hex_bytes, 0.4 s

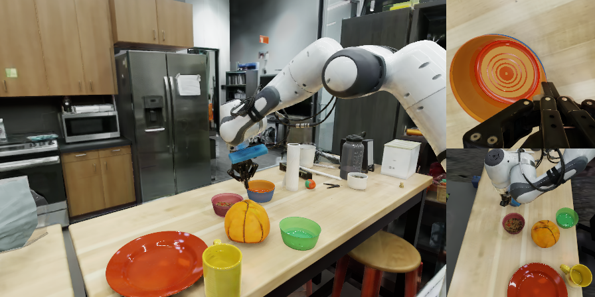R 86 400 978, 20 98 5, -95 21 -25, 2. Camera 463, 0 24 97, 100 2 0

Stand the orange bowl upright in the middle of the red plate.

7FB7865B28028047F9FF2
